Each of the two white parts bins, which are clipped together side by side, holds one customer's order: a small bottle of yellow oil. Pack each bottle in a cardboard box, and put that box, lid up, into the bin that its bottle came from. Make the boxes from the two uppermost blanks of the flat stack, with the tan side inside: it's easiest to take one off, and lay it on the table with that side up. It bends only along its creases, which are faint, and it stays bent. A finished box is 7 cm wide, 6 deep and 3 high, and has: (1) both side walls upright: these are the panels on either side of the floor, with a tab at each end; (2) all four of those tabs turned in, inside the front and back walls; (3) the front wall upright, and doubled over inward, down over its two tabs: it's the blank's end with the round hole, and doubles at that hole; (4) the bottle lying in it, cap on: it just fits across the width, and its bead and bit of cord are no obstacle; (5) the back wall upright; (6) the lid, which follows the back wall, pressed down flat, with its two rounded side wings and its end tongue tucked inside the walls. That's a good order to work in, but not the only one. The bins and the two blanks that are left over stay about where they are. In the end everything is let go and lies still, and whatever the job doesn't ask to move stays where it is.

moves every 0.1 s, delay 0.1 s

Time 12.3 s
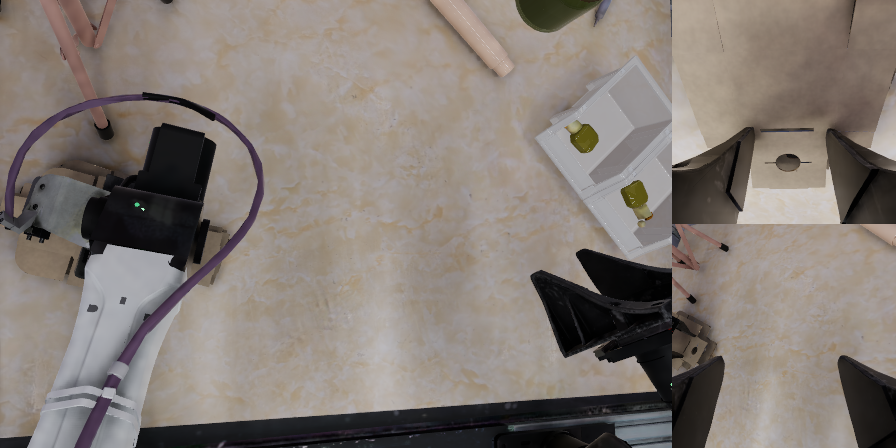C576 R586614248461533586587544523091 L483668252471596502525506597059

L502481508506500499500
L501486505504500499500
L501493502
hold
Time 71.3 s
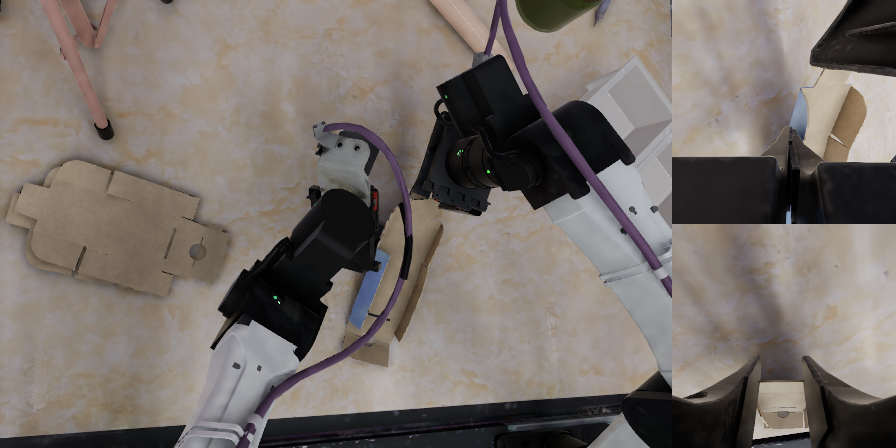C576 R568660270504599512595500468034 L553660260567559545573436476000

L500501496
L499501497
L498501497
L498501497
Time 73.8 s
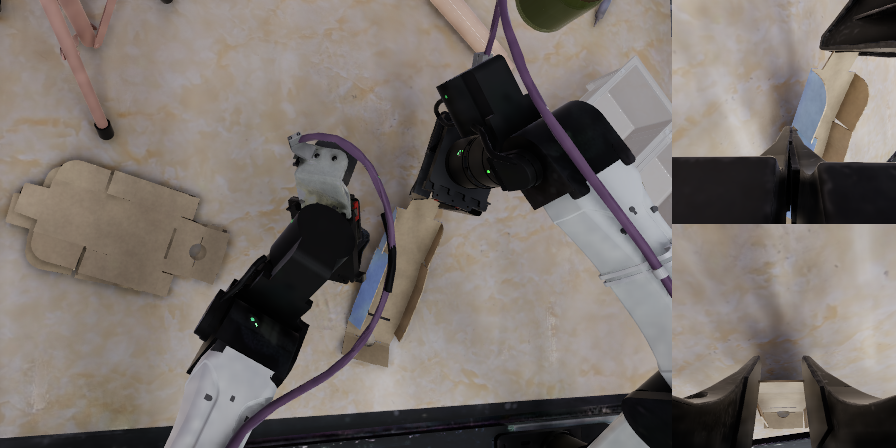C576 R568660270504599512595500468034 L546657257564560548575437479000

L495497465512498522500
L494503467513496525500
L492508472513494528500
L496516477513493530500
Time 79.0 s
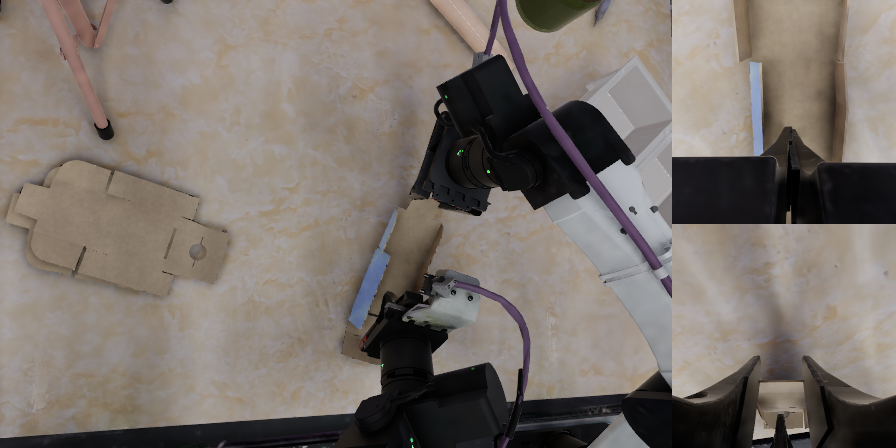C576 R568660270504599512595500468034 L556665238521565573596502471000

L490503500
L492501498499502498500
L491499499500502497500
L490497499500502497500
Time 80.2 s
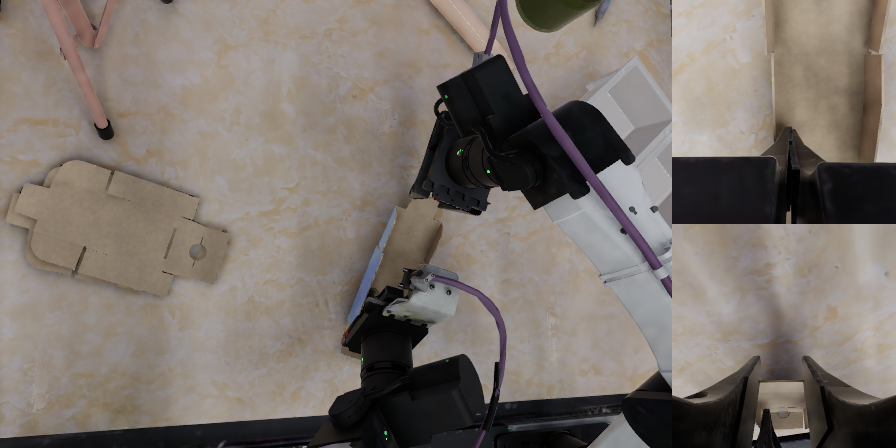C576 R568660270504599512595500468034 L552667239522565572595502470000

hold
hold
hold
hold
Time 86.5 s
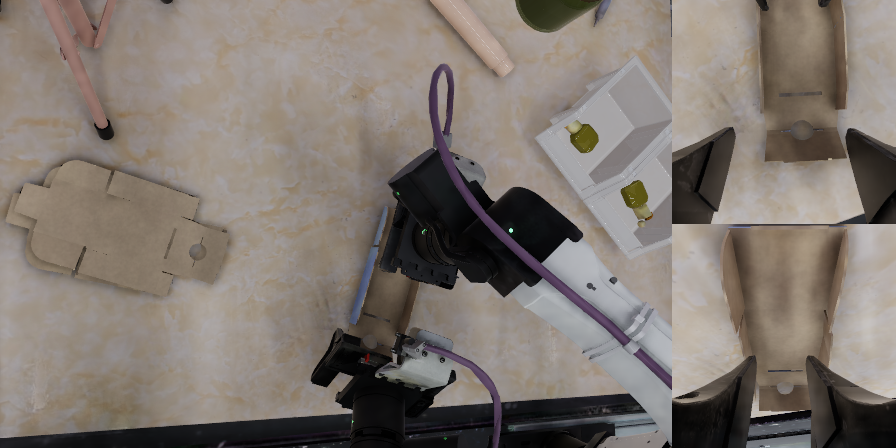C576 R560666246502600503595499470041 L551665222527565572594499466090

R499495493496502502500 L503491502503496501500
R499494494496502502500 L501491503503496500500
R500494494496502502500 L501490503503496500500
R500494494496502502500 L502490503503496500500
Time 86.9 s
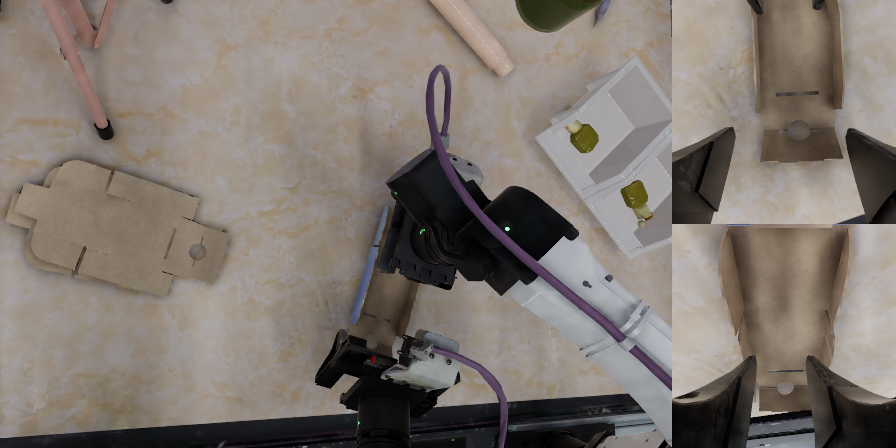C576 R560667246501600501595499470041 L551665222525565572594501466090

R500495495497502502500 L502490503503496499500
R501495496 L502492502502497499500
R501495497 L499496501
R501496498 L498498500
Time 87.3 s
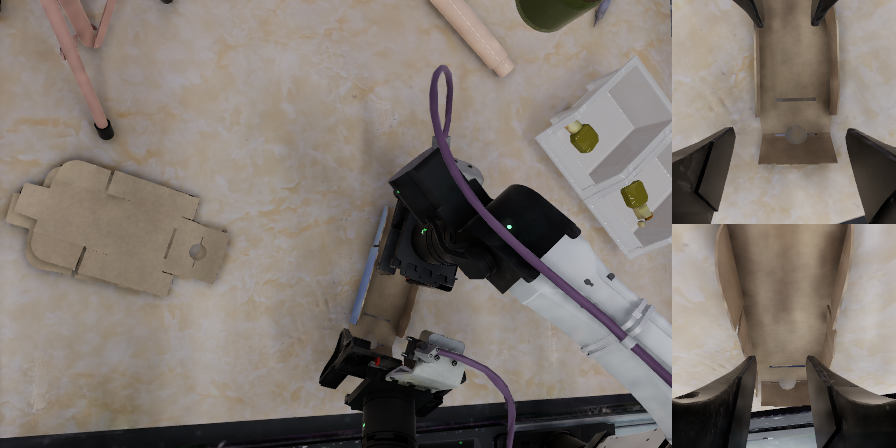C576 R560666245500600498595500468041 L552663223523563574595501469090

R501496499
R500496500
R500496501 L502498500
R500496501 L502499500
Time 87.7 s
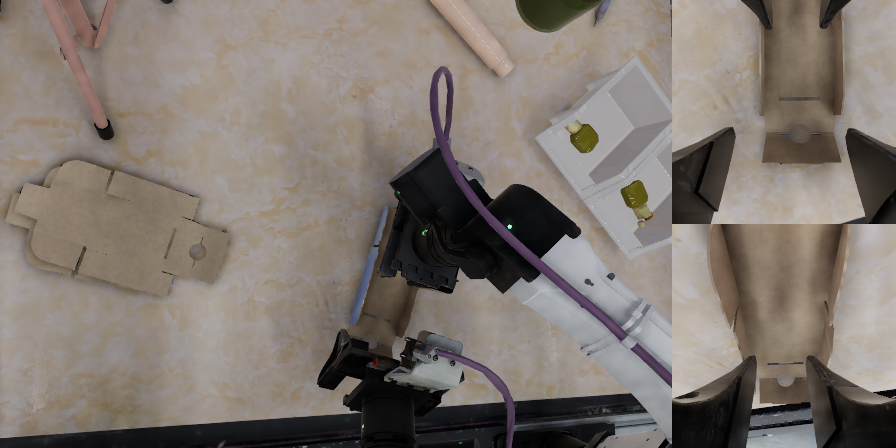C576 R560666244500600497595499468041 L552663223522563574595502470090

R500496501 L502499500
R500497501
R500497501
R500497501
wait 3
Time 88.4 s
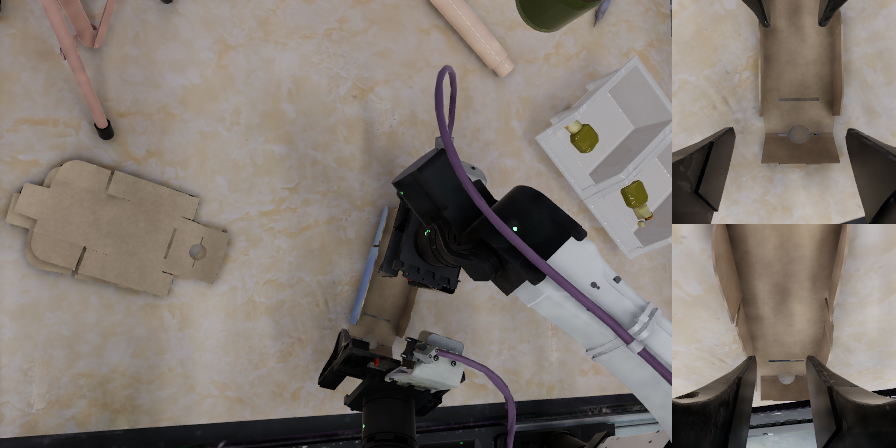C576 R560665244499600498595500468041 L552663223523563574595501470090

hold
R503503498 L503503499499499500500
R506504496500499499500 L505507498
R505511496 L507513498496499501500
R501515500 L505519498494499503500
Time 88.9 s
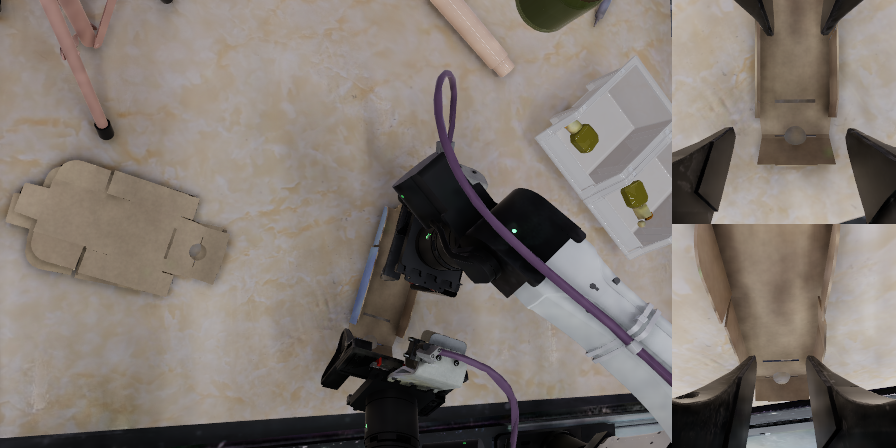C576 R561666243500600497595499468041 L553663223523563574595501470090

R498515503 L503518499494499502500
R496515505502499501500 L501517500494499501500
R495514506502499501500 L499516501495499501500
R496514505 L499516503496499501500
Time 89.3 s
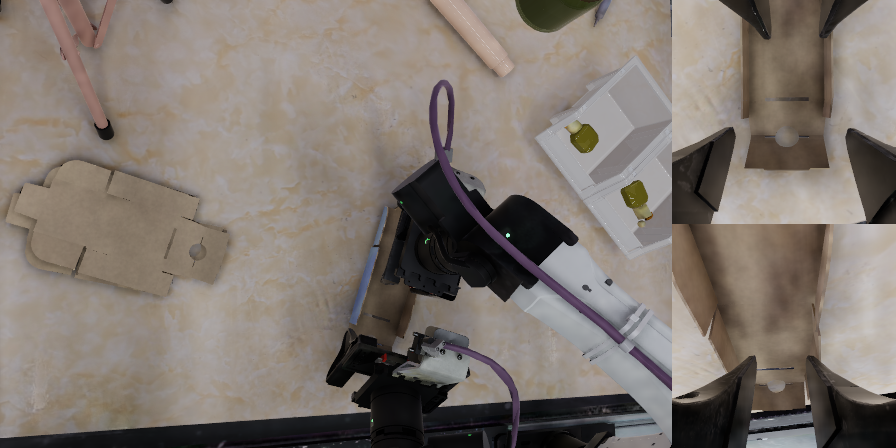C576 R562669242500600497595499468041 L555667222522566572595502470090

R497514503 L499513502497499500500
R498516502 L500509501
R498517503 L500507500
R498519502 L499507500
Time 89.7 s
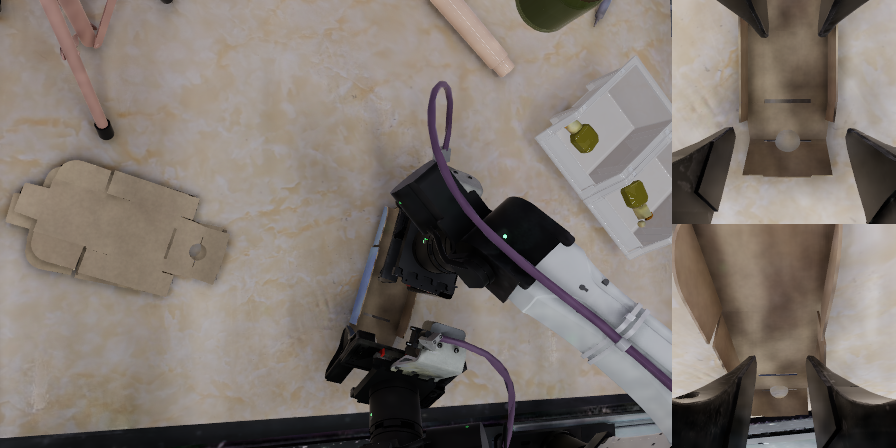C576 R561671242499600498595500468041 L555668223521566572596502470090

R498518502 L498507500
R498516502 L497508500
R498515502 L497507500
R499514501 L497506500
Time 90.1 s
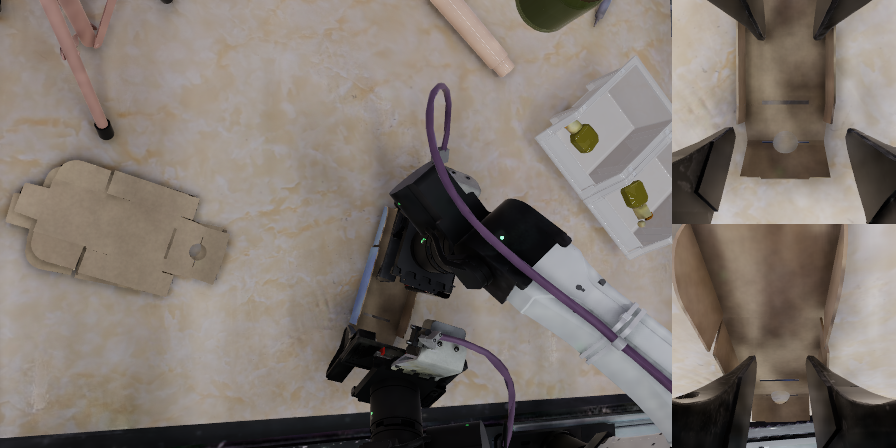C576 R561672243499600499595501468041 L555669223521567571596501471090

R499514501 L497505499
R500514500 L497504499
R500513500 L497503499
R500509500 L497503499
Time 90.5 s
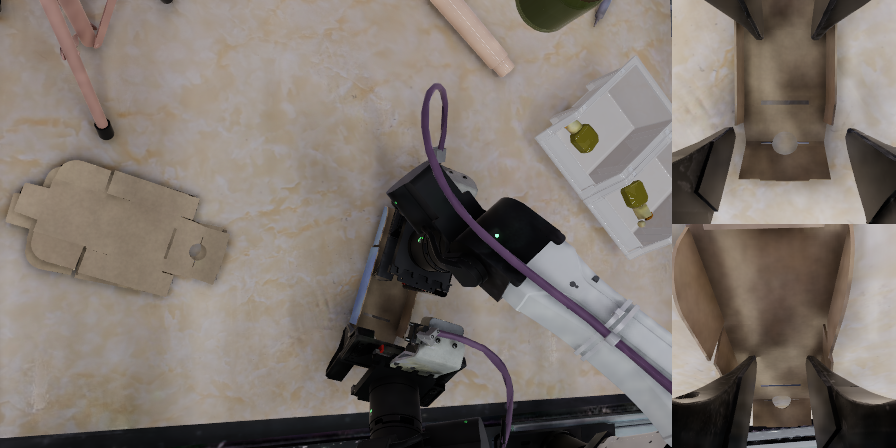C576 R561674243499600498595500468041 L555670223522567571596500471090

R500503500 L497502499
R500503500 L497502499
R500503500 L498501500
R500503500
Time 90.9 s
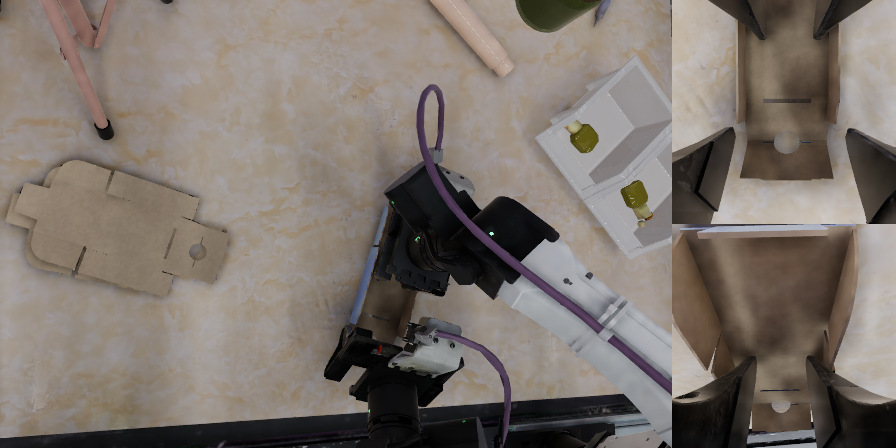C576 R561675243499600498595500468041 L555670223521568571596501471090

R500503500
R500503500
R500503500 L500499503
R500502500 L501499505
R500502500 L501500507
R500502500 L502500509
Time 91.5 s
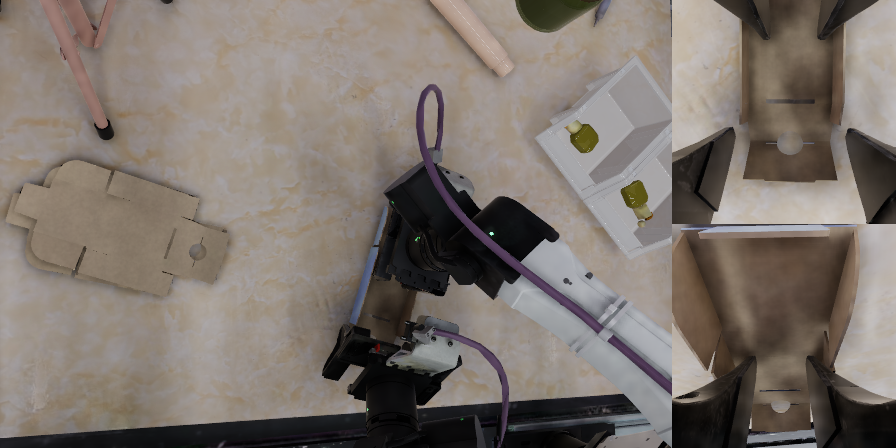C576 R561675243499600498595500469041 L554670224520568571596501472090

R500502500 L503500506
R500502500 L504498504
R500502500 L505498501500503501500
R500502500 L504498501500503501500
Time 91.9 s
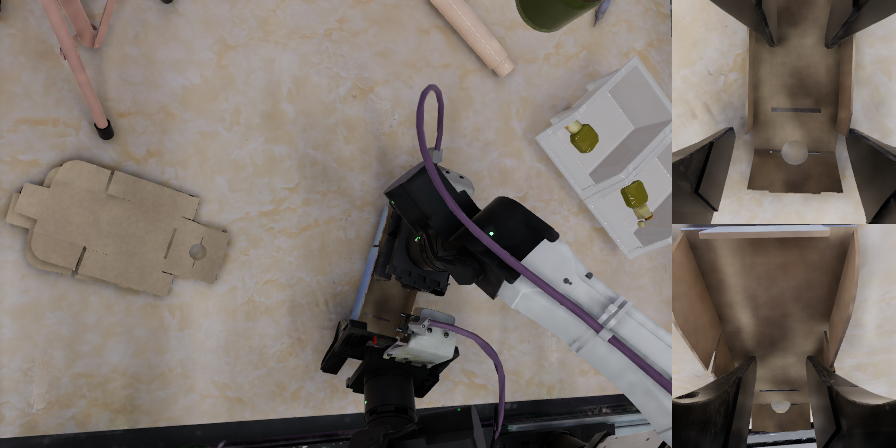C576 R561675243499600498595500469041 L554671225519568571596500473090

R500502500 L504497501500503501500
R500502500 L504497501
R500503500 L504496501
R500502500 L505496501
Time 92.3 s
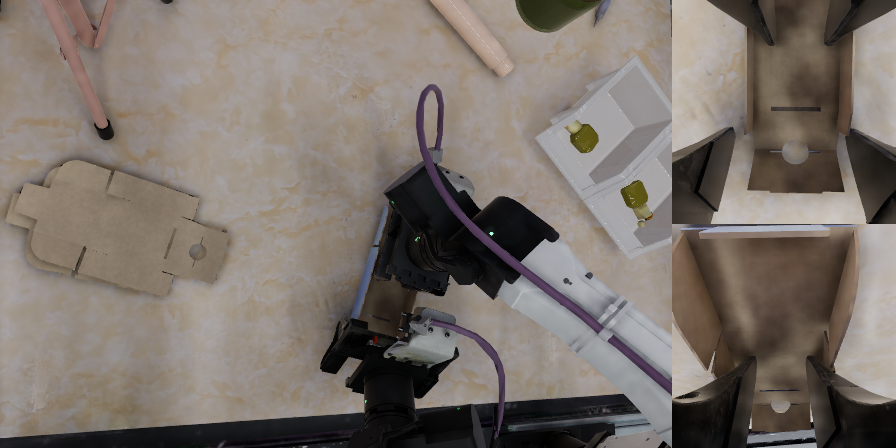C576 R561675243499600498595500469041 L553671225520569570596502471090

R500502500 L504496501
R500502500 L504496501
R500503500 L504497501
R500502500 L502498501
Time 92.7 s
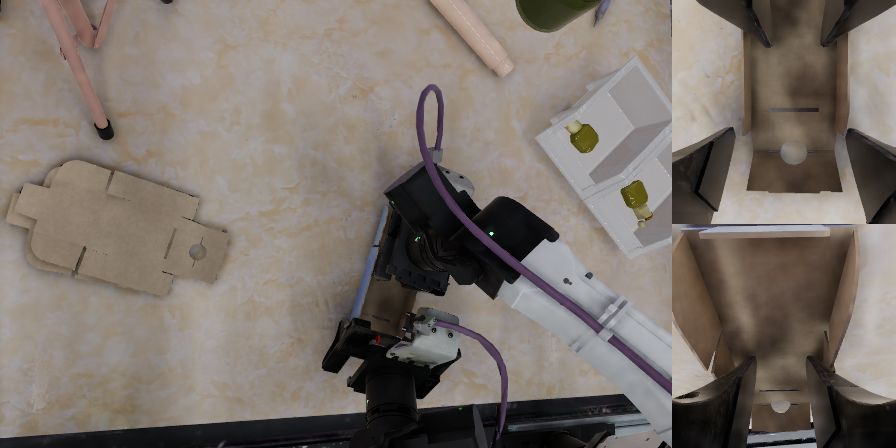C576 R561675243499600498595500469041 L554671225520568570595502470090

R500502500 L501499501
R500502500 L500500500
R500502500
R500502500 L500500500500500500489
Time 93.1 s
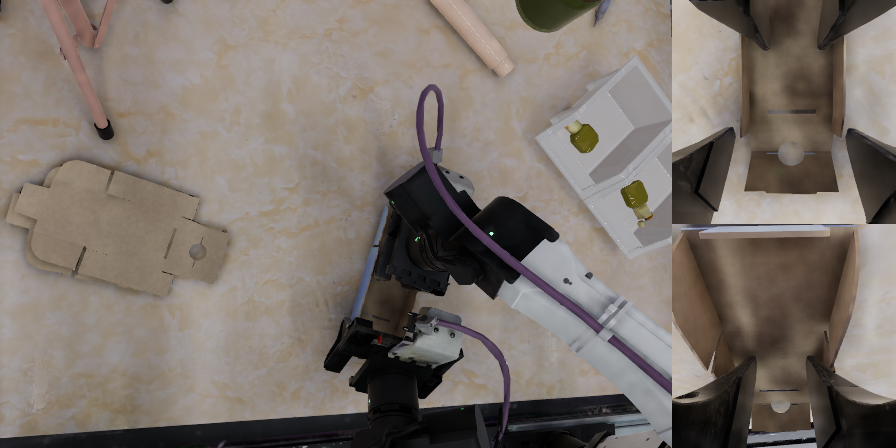C576 R561675243499600498595500469041 L555671226521568570595501470090

R500502500 L500500500500500500489
R500502500 L500500500500500500492
R500502500
R500502500
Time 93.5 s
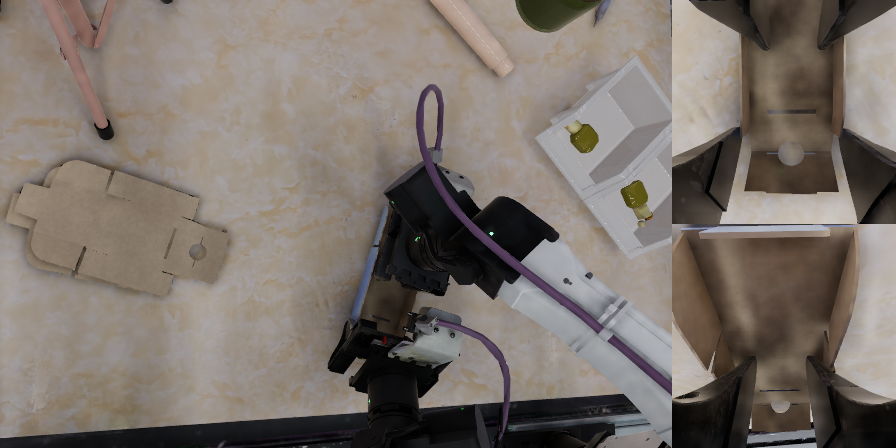C576 R561675243499600498595500469041 L555671226521568570595501470079

R500502500
R500502500 L500500500500500500488
R500502500 L500500500500500500488
R500502500 L500500500500500500479
R500502500 L500500501500500500487
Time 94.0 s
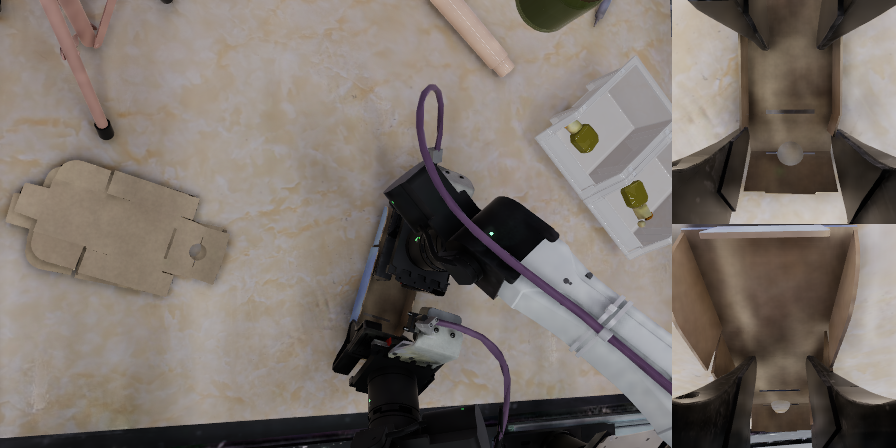C576 R561675243499600498595500469041 L555671225521568570595501470066

R500502500 L500500502500500500485
R500502500 L500500503500499500493
R500502500 L501500505501500500495
R500502500 L503500507
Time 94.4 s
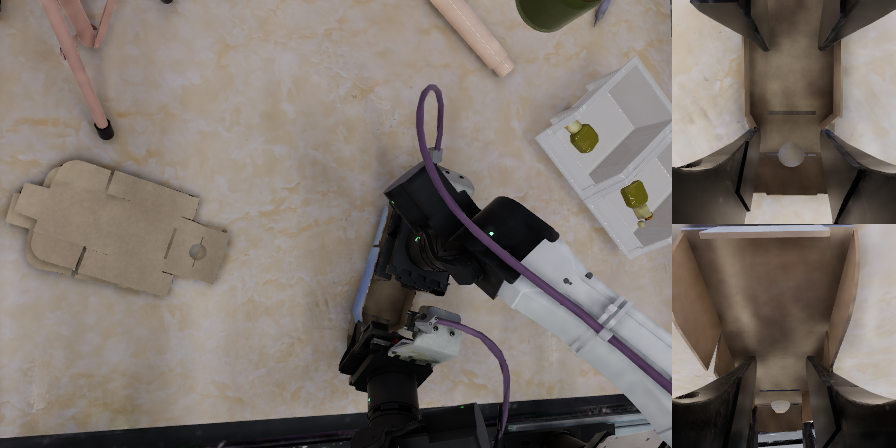C576 R561675243499600498595500469041 L555671226521568570596501471049

R500502500 L503499507
R500502500 L503499505
R500502500 L503498503
R500502500 L504498502
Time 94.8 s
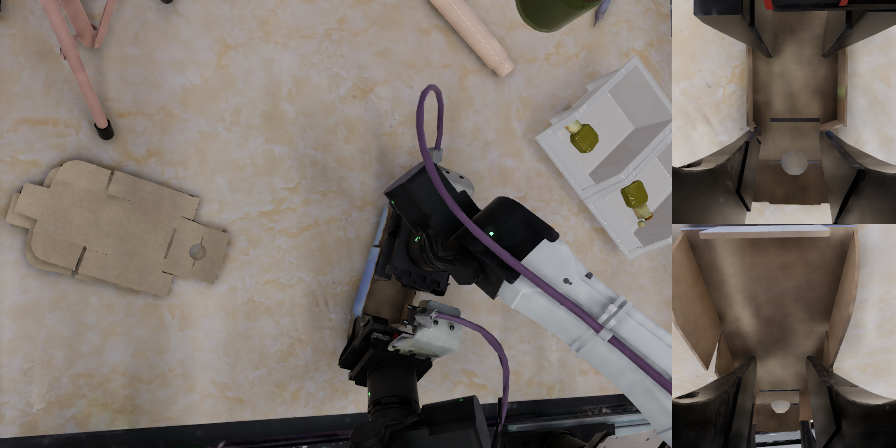C576 R561675243499600498595500469041 L554671227520568570596502471049

R500502500 L504498501
R500502500 L504498501
R500502500 L503498501
R500503500 L503498501
R500502500 L503498501
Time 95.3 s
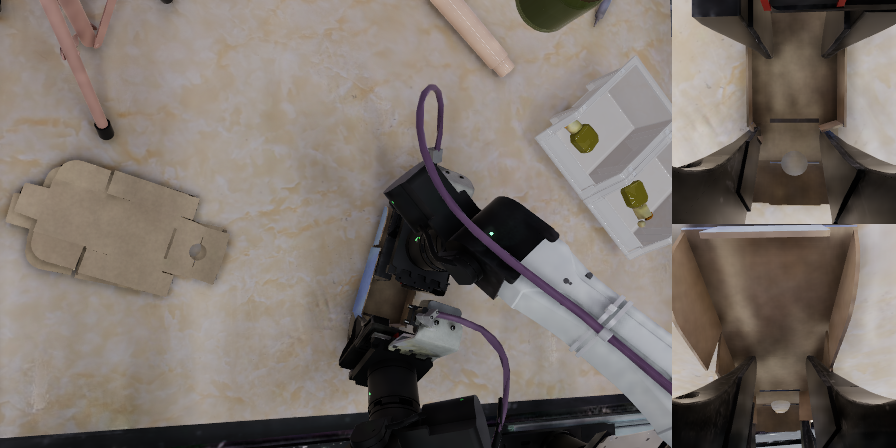C576 R561675243499600498595500469041 L555671227520568570595502470049

R500502500 L502498501
R500502500 L502499501
R500502500
R500502500
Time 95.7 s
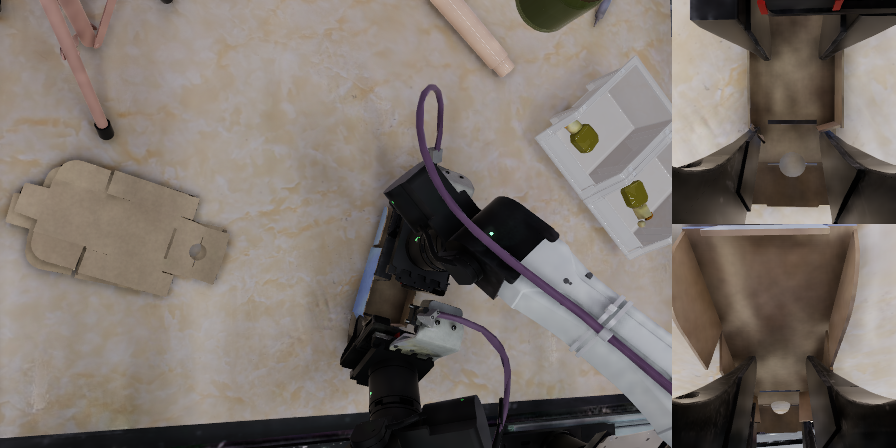C576 R561675243499600498595500469041 L555671228521568570595502470049

R500502500
R500502500
R500502500
R500502500
R500502500
R500502500 L500499498500500500492
R500502500 L499500496500500500492
R500502500 L498500493500500500485
R500502500 L497500490500500500490
R500502500 L495500489499500500490
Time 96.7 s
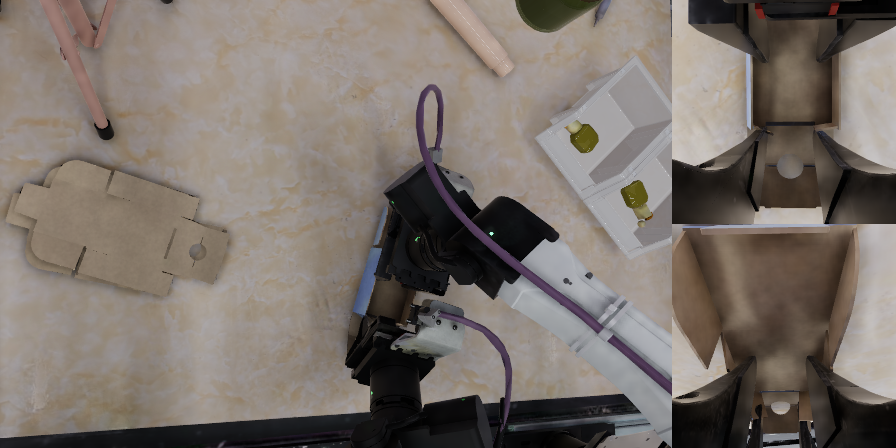C576 R561675243499600498595500469041 L556671228521568570595501470035

R500502500 L494500487
R500502500 L492501488
R500502500 L491501490
R500502500 L490501492
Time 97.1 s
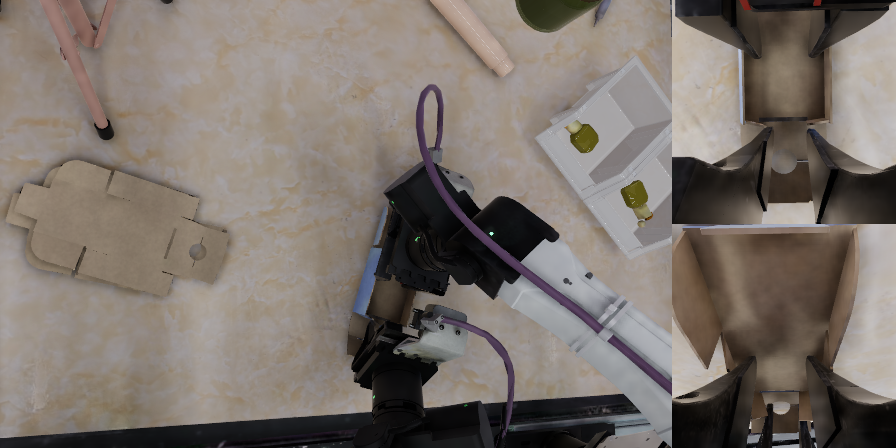C576 R561675243499600498595500469041 L557670226523568570595500469029

R500502500 L490501493
R500502500 L490501493
R500502500 L489501493
R500502500 L489503495500499503500
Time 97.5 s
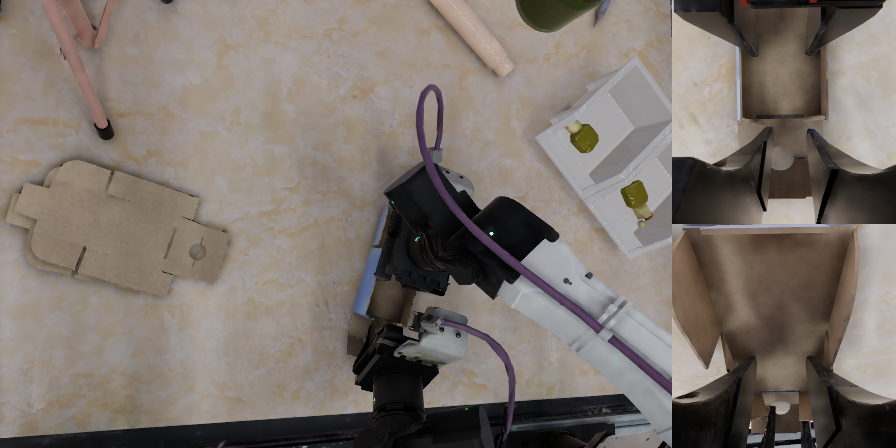C576 R561675243499600498595500469041 L557670226524567570595499469029

R500502500 L490504497500499503500
R500502500 L493503500500499503500
R500502500 L496502501
R500502500 L498500502
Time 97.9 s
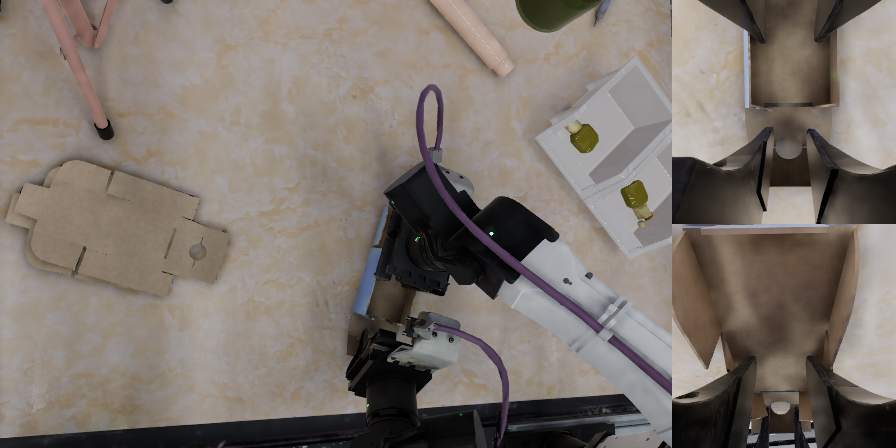C576 R561675243499600498595500469041 L554671224522569569595500470029

R500502500
R500502500
R500502500 L501499501
R500502500
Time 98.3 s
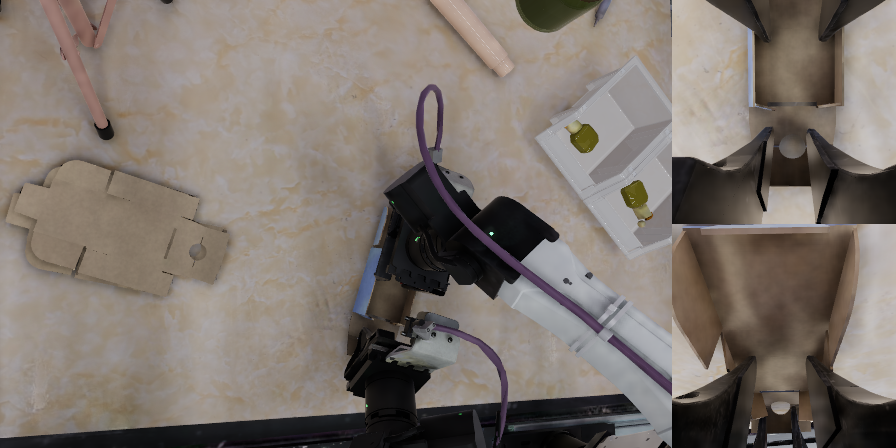C576 R561675243499600498595500469041 L554671224521568570595501470029

R500502500
R500502500
R500502500
R500502500
R500503500
R500502500
R500502500
R500502500
R500502500
R500502500
R500502500 L502500500502500499514
R500502500 L501499500503500499514
R500502500 L501499500504500499525
R500502500 L501500498504500498516
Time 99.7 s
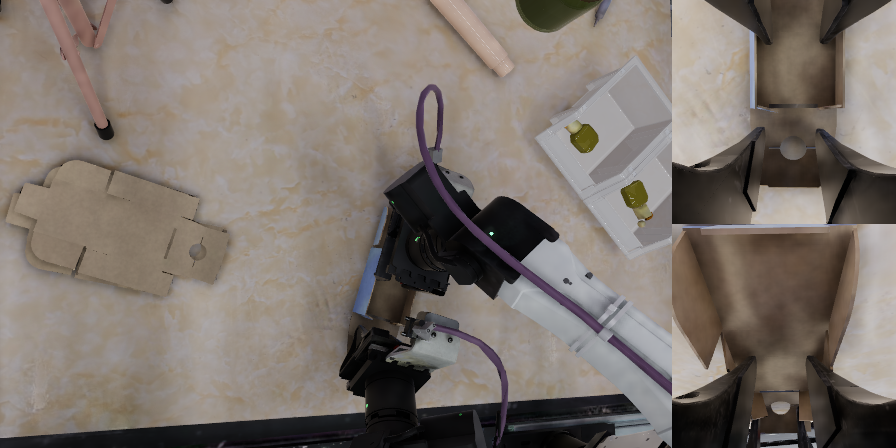C576 R561675243499600498595500469041 L554670225521568571596502471045

R500502500 L500501497505501498526
R500502500 L498502497505501498516
R500502500 L497503495506501498514
R500502500 L497502493508500497500
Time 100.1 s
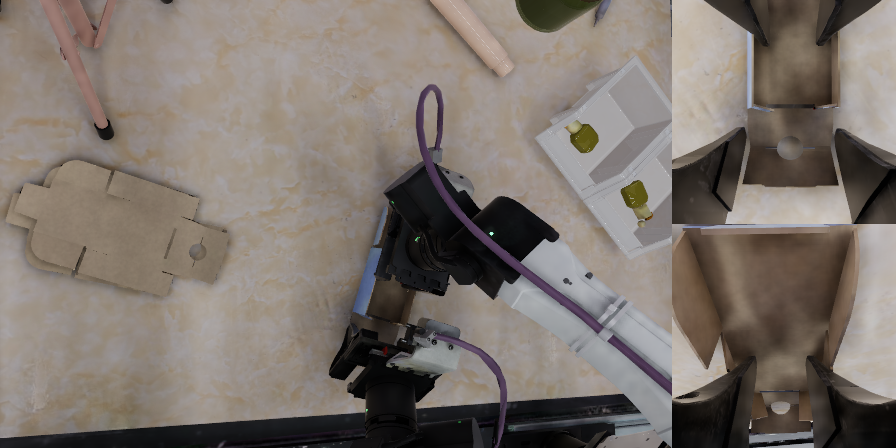C576 R561675243499600498595500469041 L554670224522565573596501471073

R500502500 L497501492509500497500
R500502500 L497501492509500496500
R500502500 L497500493509499495500
R500502500 L497500494509499495500
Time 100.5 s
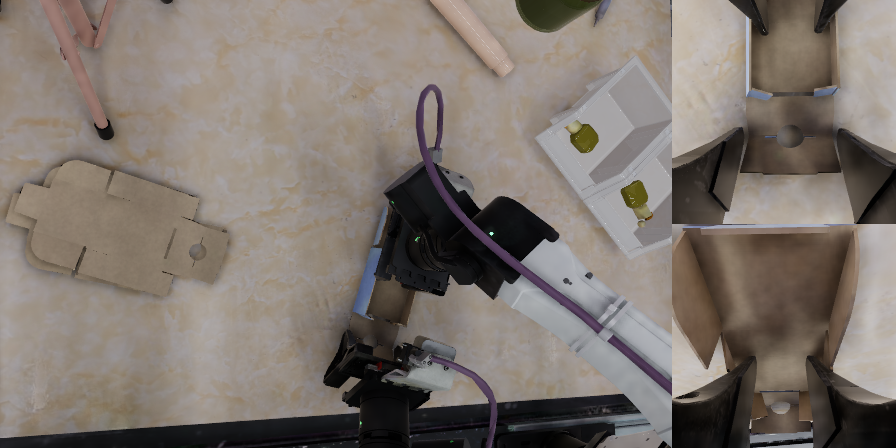C576 R561675243499600498595500469041 L553672221523559577595503469076

R500502500 L498499494508499495500
R500502500 L498498497506499496500
R500502500 L498499499504499497500
R500502500 L498500501502499497500
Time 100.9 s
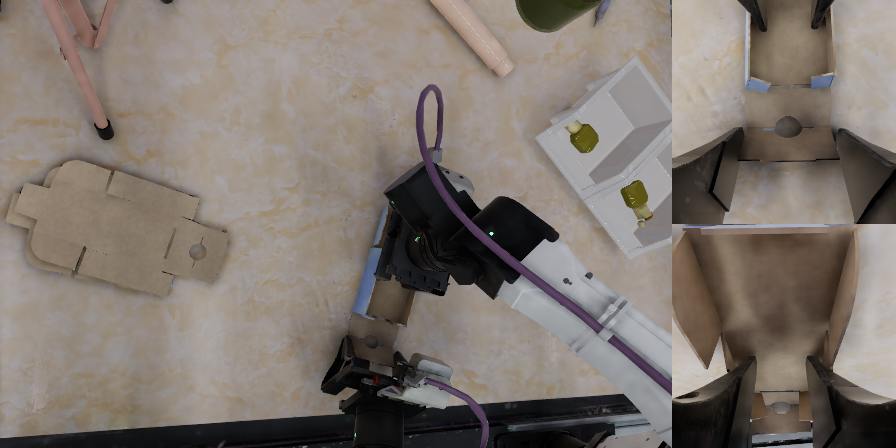C576 R561675243499600498595500469041 L554671220525553581595503469076

R500502500 L497501500
R500502500 L496502499
R500502500 L496502499
R500502500 L497501499
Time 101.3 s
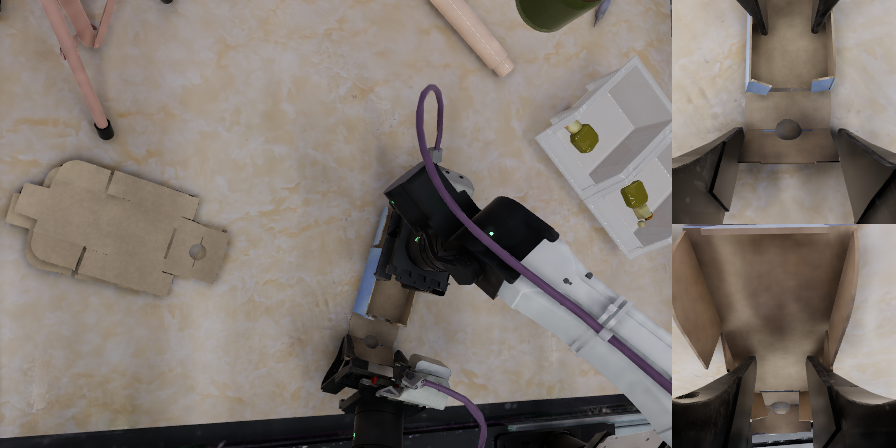C576 R561675243499600498595500469041 L553671220525552582595502470076

R500502500
R500502500
R500502500
R500502500
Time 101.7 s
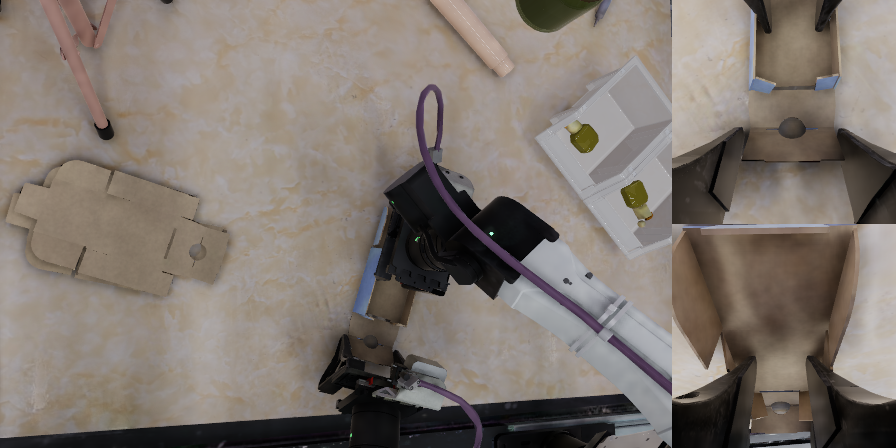C576 R561675243499600498595500469041 L553671220525551582595501470076

R500502500
R500502500
R500502500
R500502500 L500501500500500501490
R500502500 L500501500500500501490
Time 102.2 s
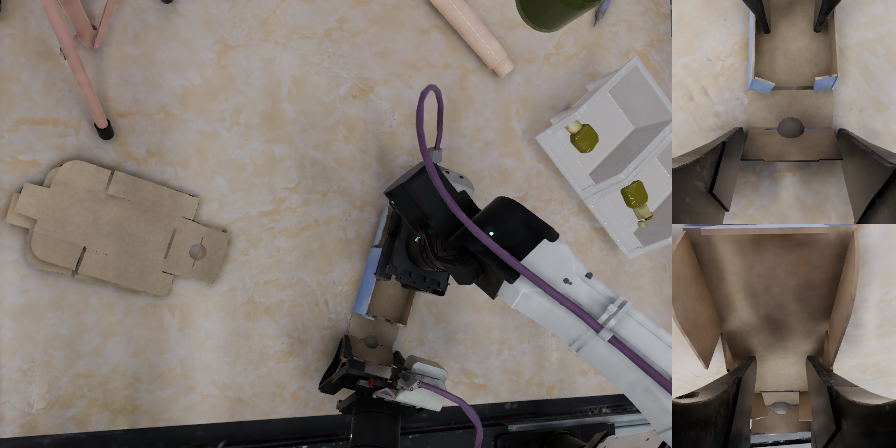C576 R561675243499600498595500469041 L553671220526551582595501470075

R500502500 L500501500500500501493
R500502500
R500502500
R500502500
R500502500 L500500500500500501489
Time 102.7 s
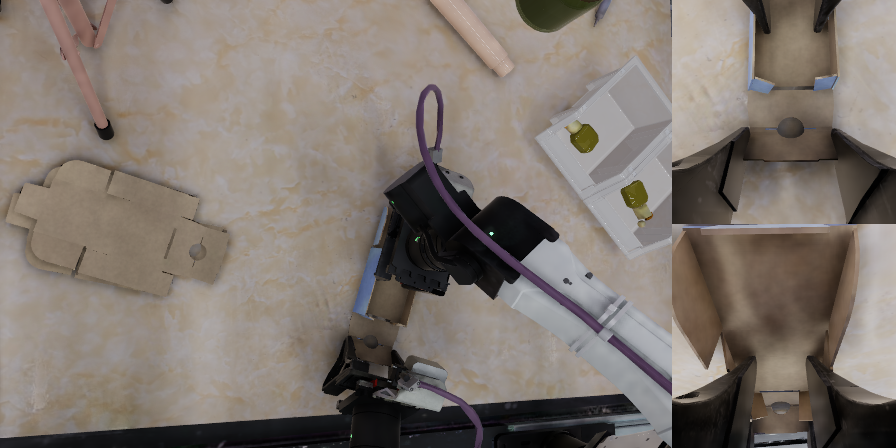C576 R561675243499600498595500469041 L553671220526551582595501470066

R500502500 L500501500500500501489
R500502500 L500501500500500501493
R500502500
R500502500
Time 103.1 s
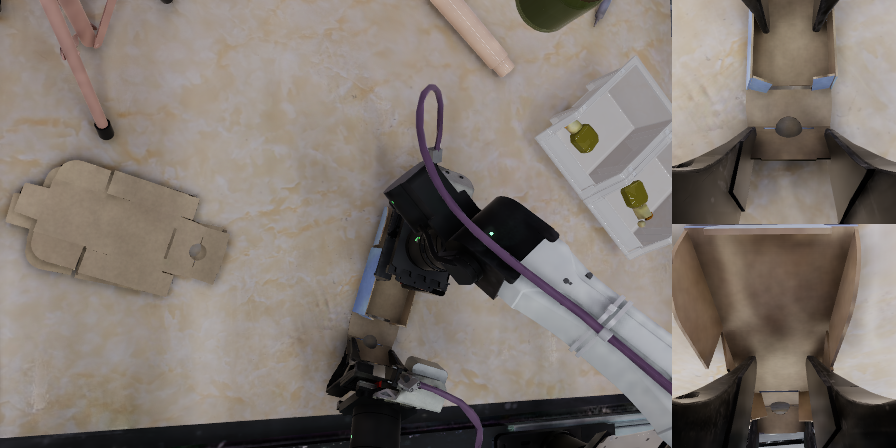C576 R561675243499600498595500469040 L553671220526551582595501470056

R500502500
R500502500 L499501501500500501489
R500502500 L499501501500500501489
R500502500 L499501501500500501492
R500502500 L499501500500500501493
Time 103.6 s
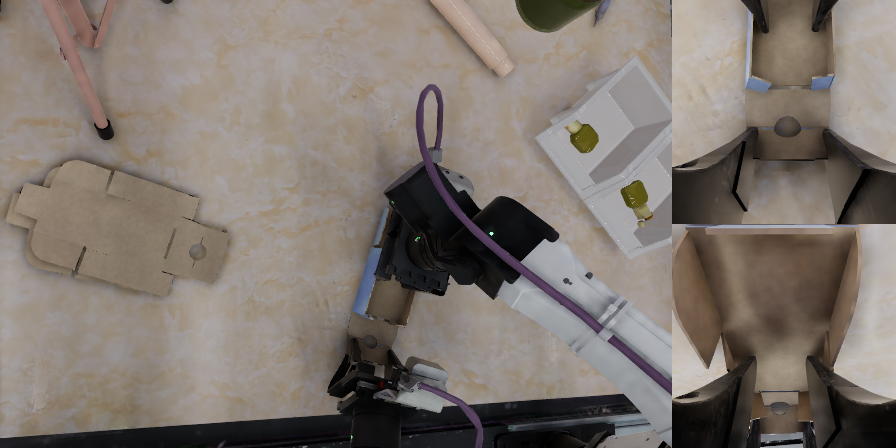C576 R561675243499600498595500469040 L553671220526551582595501470053

R500502500 L499501500500500501493
R500502500 L499501500500500501493
R500499500
R499496500
R499496500
R499495501
R500495501
R500495501
R499495501
R499495501
R499495501
R500495501
R500495501501500500508
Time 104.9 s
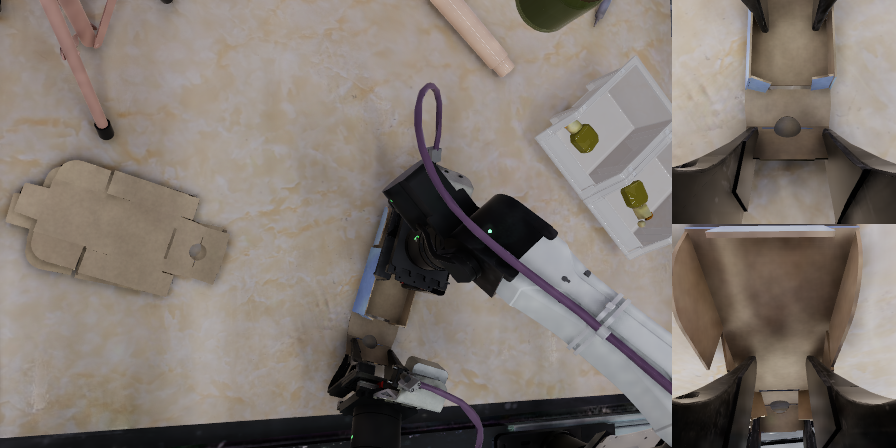C576 R561674243500600497595499469040 L553671220526551582595501470053

R500496501501500500508
R500496501501500501507
R498496502
R498497502
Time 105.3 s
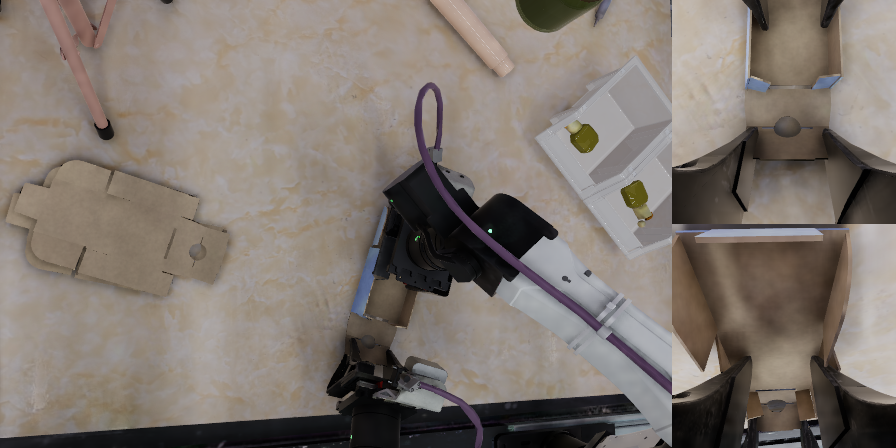C576 R561674243501600497595498469048 L553672219525551582595502470053

R497497501
R498497501
R498497501
R498497501
R498497501
R498497501
R498497501
R499497500
R500498498 L502499500
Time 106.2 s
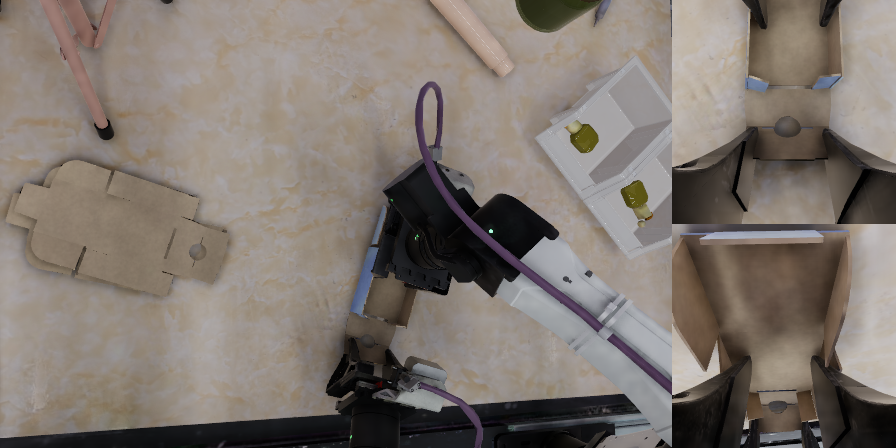C576 R561674243500600498595500469048 L552671220525551582595502470053

R500499497 L502500500
R501500497 L502499499
R501502497 L502500499
R502504497 L502500499
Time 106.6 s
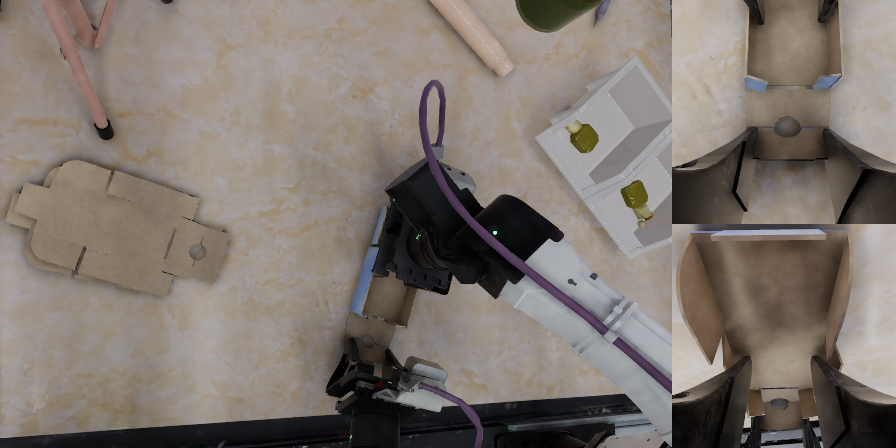C576 R561673244499600499595501469048 L552671220525551582595502470053

R501507497
R501509498 L502499499
R501508499 L502500499
R501506499 L502500499
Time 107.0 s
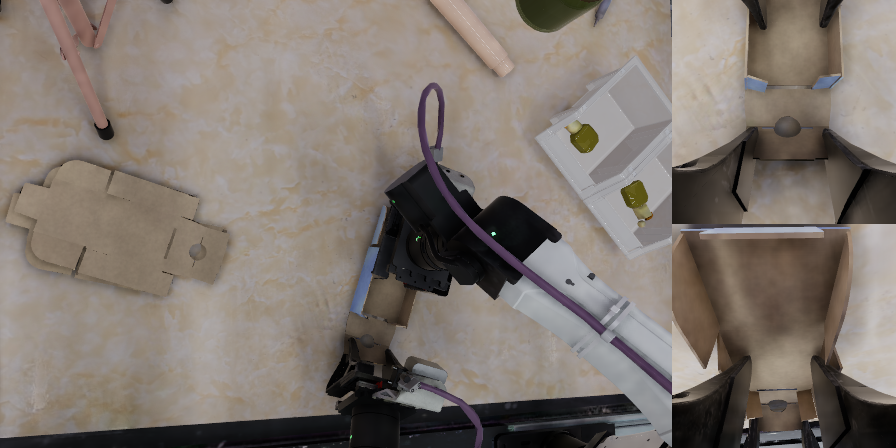C576 R561674243499600499595501469048 L552671220525551582595502470053

R501505499 L502499500
R501505499
R500505499
R501505499 L502500499
R500505499 L502500499
R501504499 L502500499
R501504499
R501504499
R501504499
R500504499
R501504499
R501504499
R501504500
R501503499 L501495502497500500490
R500503499 L501491504494500501490
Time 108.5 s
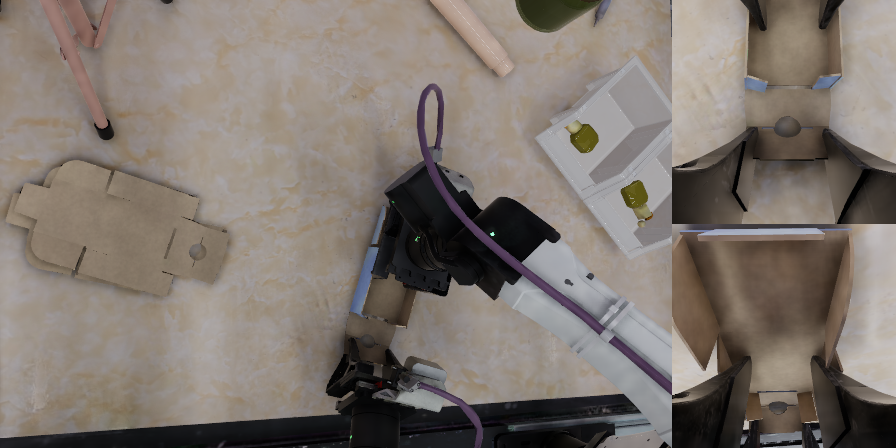C576 R561674243499600499595501469048 L552671220525551582595502470053

R500503499 L503483509489500503504
R501503499 L504475515485500505500
R501503499 L505473517486500504490
R501503499 L505473518489500503490
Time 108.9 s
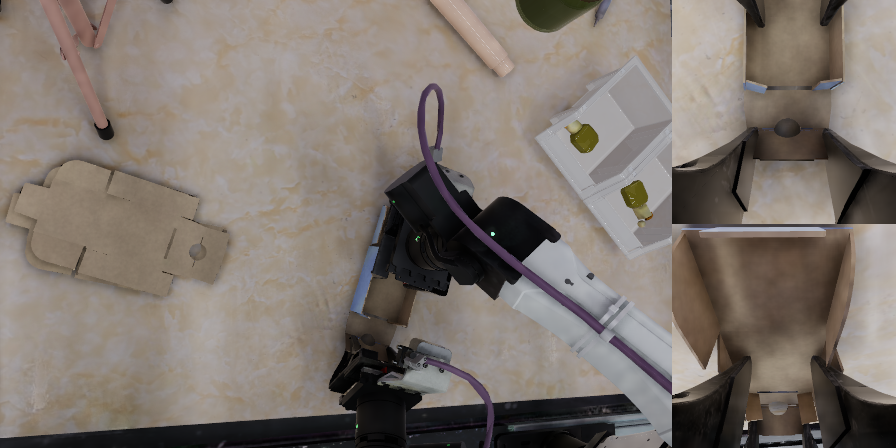C576 R561674243499600499595501469048 L553670221523562575595501470053

R501503499 L503479513494500502504
R501503499 L502483510
R501503499 L502486508
R500503498 L501488507503499499490
